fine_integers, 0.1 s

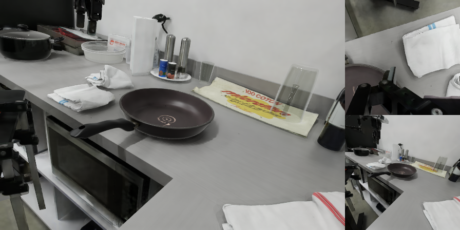R 364 181 249, -9 5 -100, -23 97 7, 89. Camera 302 -526 343, 43 79 -43, 90 -41 14
36446,18096,24906,3644,-30383,-895,8860

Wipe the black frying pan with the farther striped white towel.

38922,22230,23203,3909,-30445,-852,8860
